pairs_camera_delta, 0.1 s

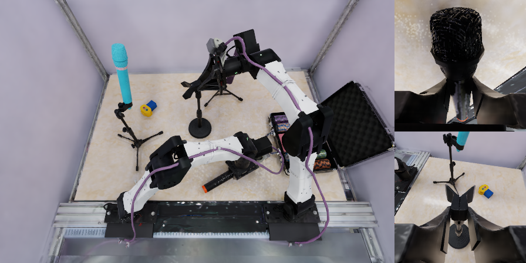R 9 -167 719, -96 26 10, -18 -86 47, 26. L 151 171 848, 13 43 89, 47 76 -44, 36. Camera 862, -4 -49 -87

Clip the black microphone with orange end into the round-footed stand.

R: position x=+0 y=+3 z=+5 rotation rx=-1.4 ry=+0.4 rz=-0.3 grip=-12 | L: position x=-25 y=-47 z=-53 rotation rx=+3.8 ry=+3.2 rz=-5.8 grip=-11
